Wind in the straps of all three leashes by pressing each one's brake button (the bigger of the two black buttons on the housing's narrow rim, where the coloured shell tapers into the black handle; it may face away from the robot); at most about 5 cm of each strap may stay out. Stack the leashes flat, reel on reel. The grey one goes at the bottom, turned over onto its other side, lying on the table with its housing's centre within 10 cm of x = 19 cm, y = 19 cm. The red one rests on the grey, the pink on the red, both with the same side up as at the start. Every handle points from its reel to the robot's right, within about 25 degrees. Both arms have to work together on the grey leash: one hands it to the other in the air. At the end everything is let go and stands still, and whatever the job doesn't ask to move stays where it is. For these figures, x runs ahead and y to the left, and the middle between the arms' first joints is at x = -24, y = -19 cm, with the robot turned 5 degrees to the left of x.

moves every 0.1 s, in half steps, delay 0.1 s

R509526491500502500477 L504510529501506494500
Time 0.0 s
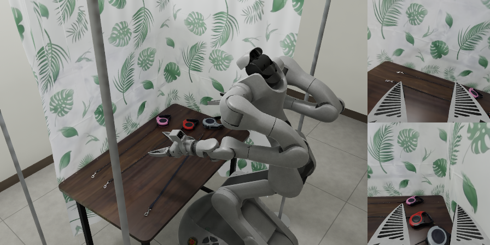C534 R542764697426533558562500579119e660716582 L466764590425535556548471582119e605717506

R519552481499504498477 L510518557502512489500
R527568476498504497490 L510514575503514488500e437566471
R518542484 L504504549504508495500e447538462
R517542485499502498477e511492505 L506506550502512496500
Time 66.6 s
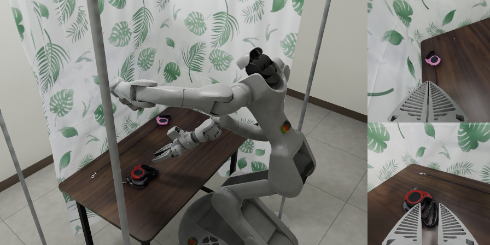C534 R461792596421561513515498599040e605755601 L439766672518577562571533438000e464662555

R466524579506504501500e481510521
R462528597506504501500e474510526
R458528612e474512532
R460528625504504502500e471512536
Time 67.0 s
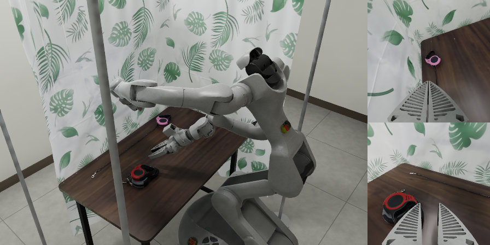C534 R455798612422560515517496599040e602757606 L439766672518577562571533438000e464662555

R462526639506504501500e469512540
R466526651506504501500e467512544
R472522662506504501500e468510548
R482518666506502501500e469508550
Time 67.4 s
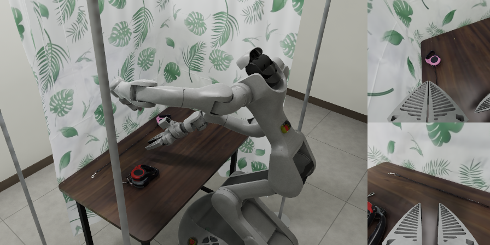C534 R448804640422560519519495598040e596759613 L439766672518577562571533438000e464662555

R490512670506502501500e469508552
R500508670504504499500e467504554
R512504669e466502555
R521500665502502499500e468500555
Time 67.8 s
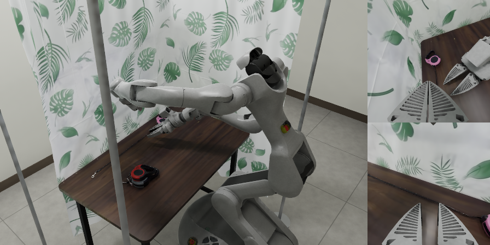C534 R448808673423560521521493597040e590760623 L439766672518577562571533438000e464662555

R530498656500502497500e470498557
R537494646499502496500e471496556
R543490637498502497500e474496553
R548488624496504498500e479494550
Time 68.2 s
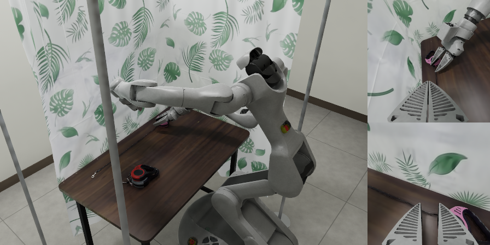C534 R456809704425562521522493597040e585760634 L439766672518577562571533438000e464662555

R550488610e483494545
R549488595496502498500e485494541
R546488577496502498500e485492538
R541486567496502498500e488492531
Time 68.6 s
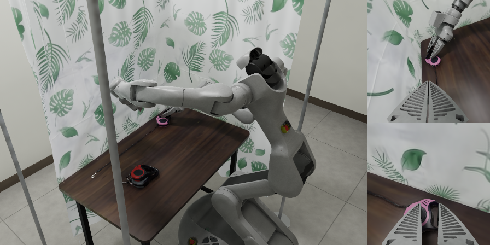C534 R466807724426564520524497597040e582759642 L439766672518577562571533438000e464662555

R534490550497502500500e490494524
R525492538497502500500e491496519
R515494524e495496514
R505494514e496498508
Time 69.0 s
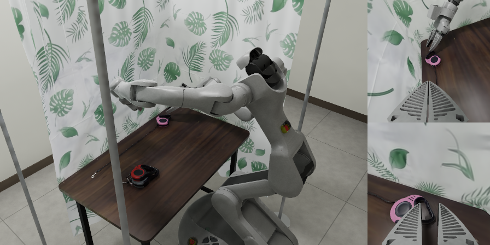C534 R472806732427565519525499597040e581758646 L439766672518577562571533438000e464662555

R503496508
R503498508
R503498508
R503498508
R503498508
R501500504
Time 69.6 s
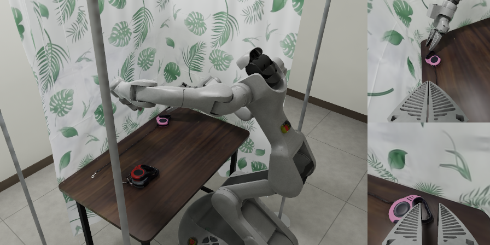C534 R473806733427565519525499597040e580758647 L439766672518577562571533438000e464662555

hold
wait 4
R489516498500496500500
R480530497500492500500
R480528497498492501500
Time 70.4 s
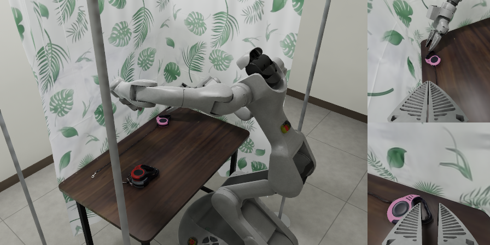C534 R472808733427565518523499597040e580758648 L439766672518577562571533438000e464662555

R484522502
R487520502
R487518499
R489514498
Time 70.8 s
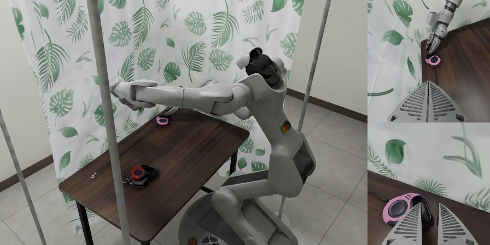C534 R469813733426565516521499598040e578757649 L439766672518577562571533438000e464662555

R490510500
R492506499
R492506499
R492506499
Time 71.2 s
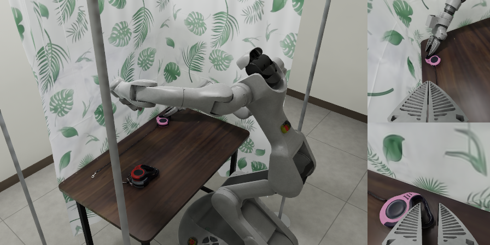C534 R468816733426565516521499598040e577757649 L439766672518577562571533438000e464662555

R493508500
R493506500
R494502499500500500460
R496498498501500502460
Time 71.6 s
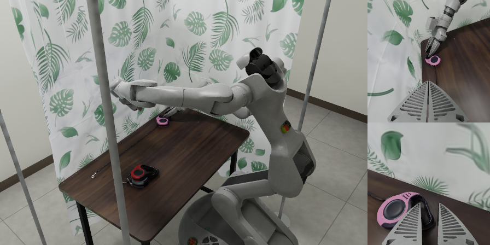C534 R467817734426565516521499598030e577756650 L439766672518577562571533438000e464662555

R498498497500500500481
R498500497498500501490
R499500496498500501490
R498498497500500500490
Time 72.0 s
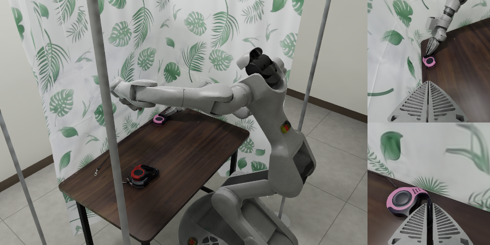C534 R467817734426565516521499598011e577756650 L439766672518577562571533438000e464662555

hold
hold
hold
hold
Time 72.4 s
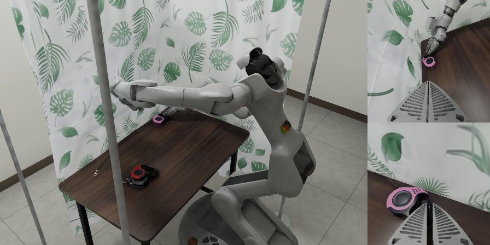C534 R466817733426565516521499598011e577757649 L439766672518577562571533438000e464662556

R505480489504498505490 L523506515496502501500
R508456480507496510490 L550514531492506499500
R510450473505496511490 L564512540492510499500
R515462459509494516490 L564514540490510500500
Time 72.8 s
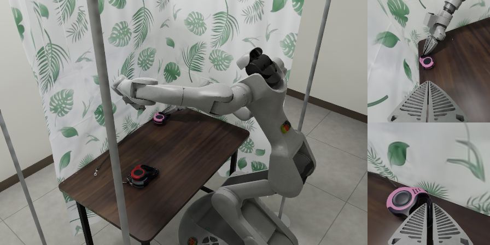C534 R467811732423562518520497598011e580758646 L445768676520579559569531435000e465662559

R522474449512492521490 L563516539490508500500
R531486448512492521490 L563516539490508500500e508506541
R534488441511492519490 L560518538490508500500e508510541
R537486436512492521490 L558526532490508500500
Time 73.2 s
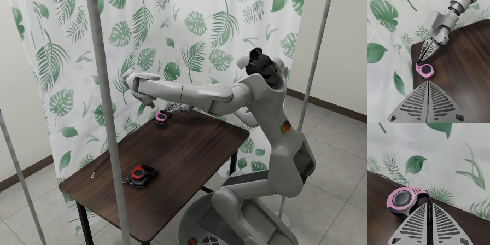C534 R471804722415549518515491598011e590762635 L457770684523582552565527429000e467661568

R539488435514492519490 L555524532490508500500
R541490433514494519490 L548528532491506501500
R539488435512494521490 L541534529493506500500
R538490440511494519490e569496462 L536534526494506499500
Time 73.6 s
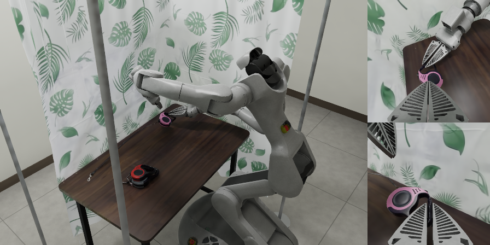C534 R477800709408534517512483598011e603763624 L467775690525585546562522425000e470664578

R527496463508496511490e553498484 L523522518
R521502465506494508490 L514522512497502500500
R518494467507496510490 L510522510
R518494467506496508490 L510522510497502500500
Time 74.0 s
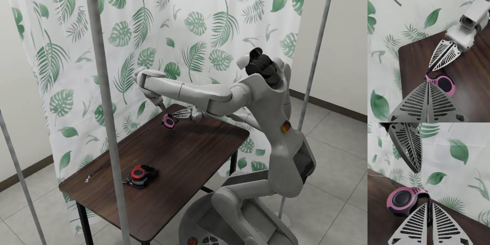C534 R482798702404524516511478597011e612762619 L471781693526586543560520423000e472667584

R514496472503496508490 L506520508
R511496477503498508490 L505516506
R510498483504498505490 L505512506500502500500
R508498484502498503490e520498500 L502508506
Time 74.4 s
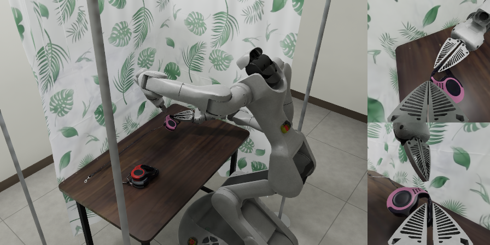C534 R485797697403519515510476596011e615761616 L472784694527587542560519422000e473669587

R505498486502498503490e520500503 L502508506498502501500
R507500490502498503490 L501508504
R506498488 L504506505e500514503
R506498488502498503490 L502506503
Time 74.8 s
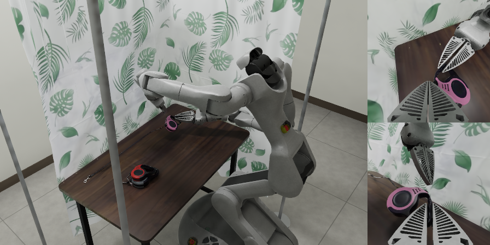C534 R486796695403517514510475596011e618761616 L472785695527587541559519422000e474671588

R503496490 L500510497
R502498496 L499506498
L497502500
L497502500
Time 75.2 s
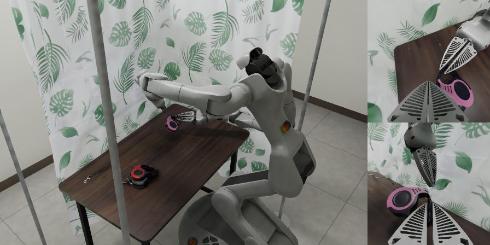C534 R486796694402516514510474596011e619761616 L473786695527587541559519422000e473672588

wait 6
L502504499
L503506498
L506508495
L508510494
L507510493
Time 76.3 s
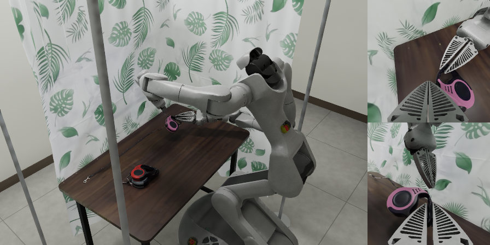C534 R486796694402515514509474596011e619761616 L473787695527587541559519422000e473672588

L507510493
L507510493499498498500
L506510495
L508510494
